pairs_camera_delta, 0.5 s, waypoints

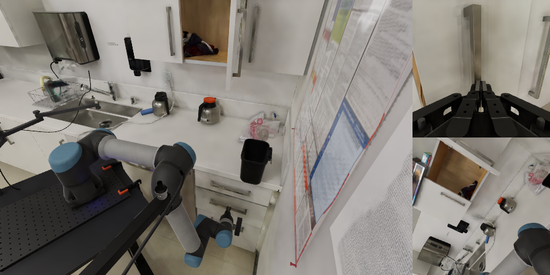R 131 448 1175, 17 -8 98, -18 98 11, 1. Camera 770, 0 -82 -57

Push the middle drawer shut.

position x=-6 y=-5 z=-19 rotation rx=+0.1 ry=+0.0 rz=-0.1 grip=-1
